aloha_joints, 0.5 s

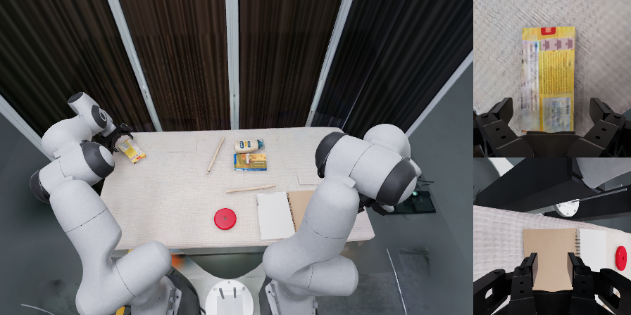R joints -16 22 -36 -131 23 100 59, 244 -476 89, -26 68 -69, -2 71 71, 34. L joints 33 50 -15 -78 -2 122 119, 678 470 56, 0 -26 -97, -64 74 -20, 84. Camera -159 -43 1137, 56 -3 -83, -5 -100 0
[0.580, 0.881, -0.270, -1.369, -0.040, 2.128, 2.074, 0.99, -0.280, 0.377, -0.622, -2.280, 0.401, 1.741, 1.026, 0.40]

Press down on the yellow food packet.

[0.587, 0.882, -0.278, -1.370, -0.048, 2.127, 2.079, 0.99, -0.280, 0.377, -0.622, -2.280, 0.401, 1.741, 1.026, 0.40]
